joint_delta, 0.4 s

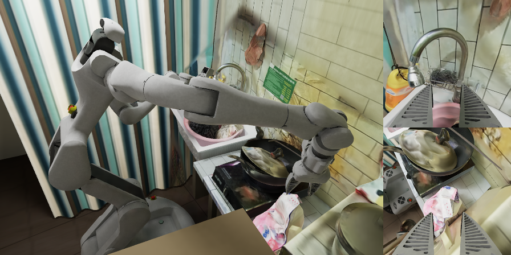R joints 86 -71 -158 -68 41 -10 71, 500 -535 305, 13 23 -97, 87 -50 0, 65. L joints 52 -10 5 -132 -3 62 33, 635 288 305, 84 36 -41, 39 -92 -1, 65. Base. Camera -94 -1000 1021, 32 76 -56, 92 -38 0

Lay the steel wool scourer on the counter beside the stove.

R500500500500500500500502 L436517463607487457478499 B500500500
